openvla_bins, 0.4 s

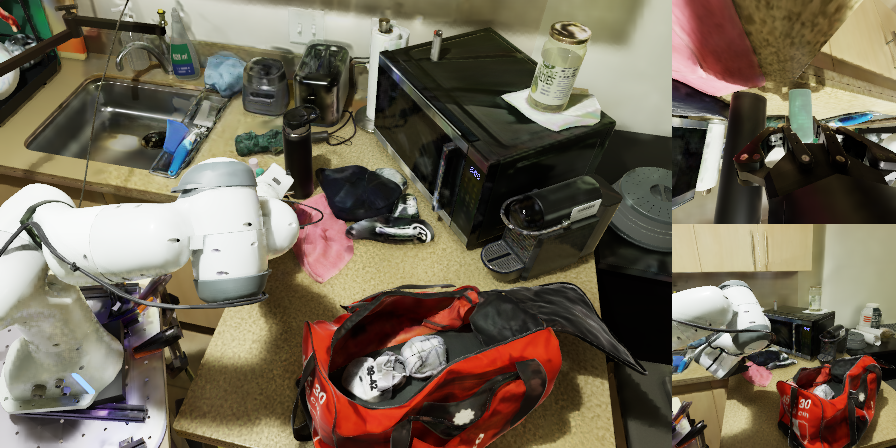R -196 -96 1445, -11 -20 97, -99 9 -9, 40. Camera 1059, 0 -68 -73

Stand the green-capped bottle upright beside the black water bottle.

127 128 128 127 128 128 0
